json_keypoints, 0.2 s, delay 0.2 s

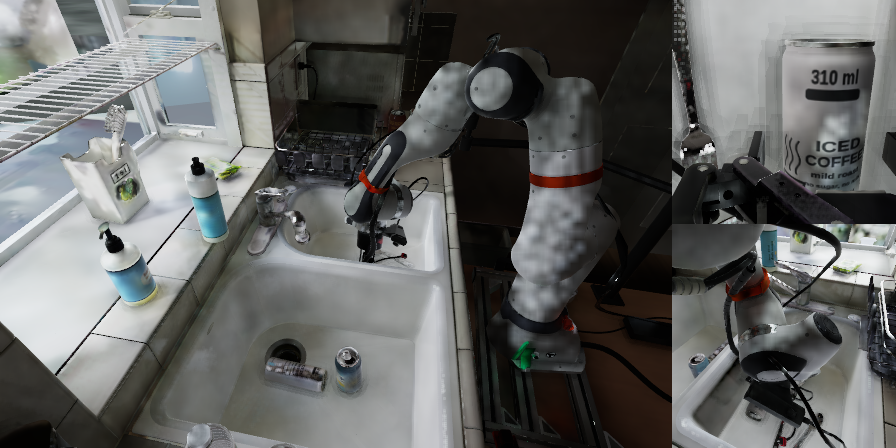R 400 -105 -166, -6 41 -91, -9 91 41, 86. Camera 308 615 666, 19 -74 -64, -97 -25 0
{"arm": {"points": [406.9, -154.1, -56.7, 404.4, -153.5, -187.8, 395.1, -57.5, -144.5]}}

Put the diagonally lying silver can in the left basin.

{"arm": {"points": [409.7, -151.8, -65.6, 408.3, -137.7, -190.7, 400.6, -68.3, -159.4]}}
